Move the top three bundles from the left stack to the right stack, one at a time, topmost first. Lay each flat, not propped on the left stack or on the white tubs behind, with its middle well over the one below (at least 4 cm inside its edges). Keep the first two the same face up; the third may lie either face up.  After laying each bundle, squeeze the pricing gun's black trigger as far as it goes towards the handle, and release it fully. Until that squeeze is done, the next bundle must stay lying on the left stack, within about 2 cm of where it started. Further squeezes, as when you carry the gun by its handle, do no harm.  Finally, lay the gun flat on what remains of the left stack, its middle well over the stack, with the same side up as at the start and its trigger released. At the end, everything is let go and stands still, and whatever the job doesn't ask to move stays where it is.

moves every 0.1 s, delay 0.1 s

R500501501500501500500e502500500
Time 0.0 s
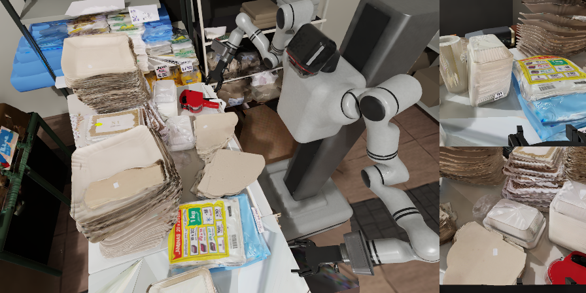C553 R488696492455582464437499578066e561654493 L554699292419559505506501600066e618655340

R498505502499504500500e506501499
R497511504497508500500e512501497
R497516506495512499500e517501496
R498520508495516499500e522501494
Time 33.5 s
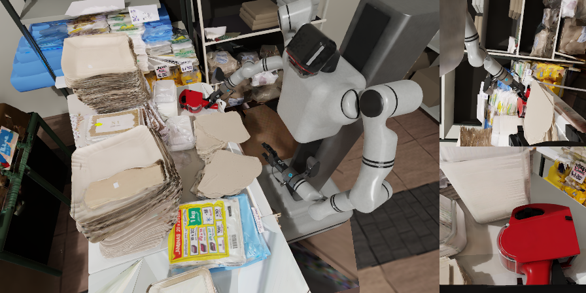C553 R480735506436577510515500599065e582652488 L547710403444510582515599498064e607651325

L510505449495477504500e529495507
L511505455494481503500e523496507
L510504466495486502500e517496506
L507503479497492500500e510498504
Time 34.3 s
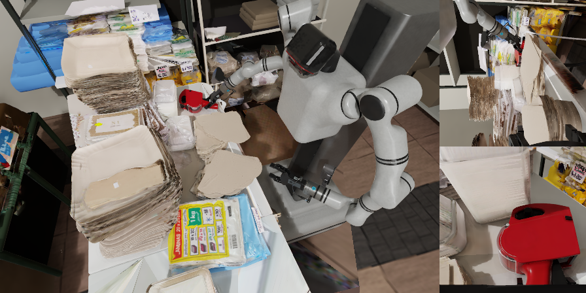C553 R480735506436577510515500599065e582652488 L551711380418512557509599493064e620649328

hold
L491501505e497501500
L474501513e492503499
L469499516e491503499
L484499510e495502499
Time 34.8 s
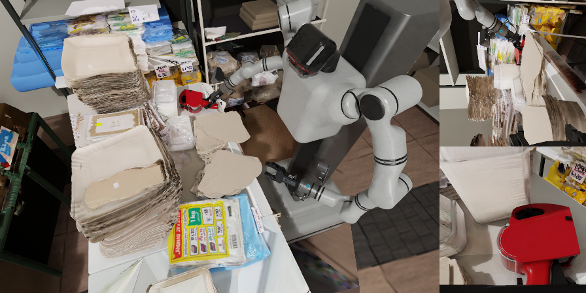C553 R480735506436577510515500599065e582652488 L545712383418512556510599493064e619649328

L497500503
hold
hold
hold
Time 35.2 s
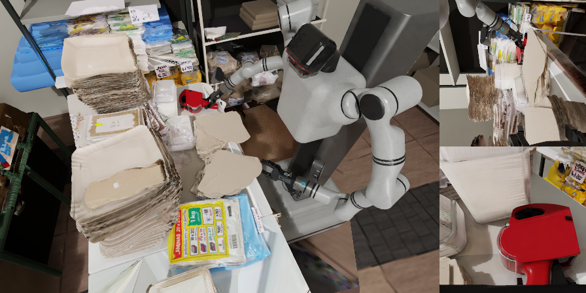C553 R480735506436577510515500599065e582652488 L543711385418512556509599493064e618650328

hold
L500500501500500500460
L500500500500500500460
L500500500500500500460
L500500500500500500468
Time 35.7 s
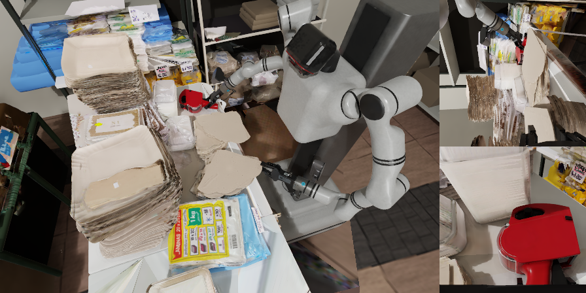C553 R480735506436577510515500599065e582652488 L543711385418512557509599493026e618650328

L500500500500500500480e509499506
L500499500500500500495e511499507
L502500502
hold
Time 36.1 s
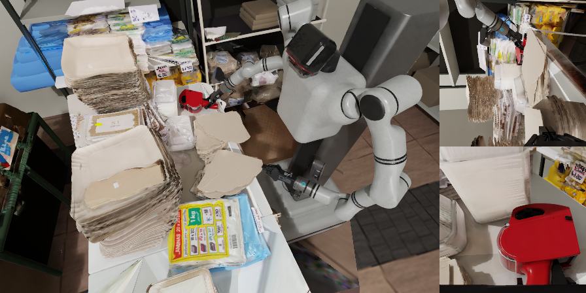C553 R480735506436577510515500599065e582652488 L543711385418512557510599493002e620649329

hold
hold
hold
hold
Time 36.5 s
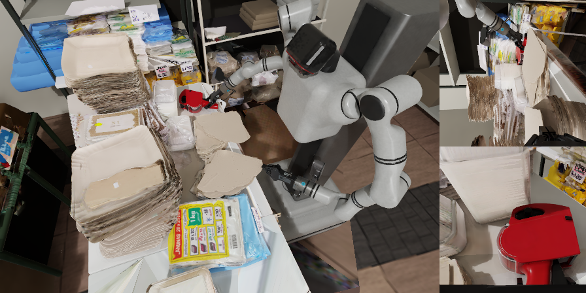C553 R480735506436577510515500599065e582652488 L543711385418512557509599493002e620650329

hold
L500494500502500502498
L500488500504500505498
L499486501504500506498
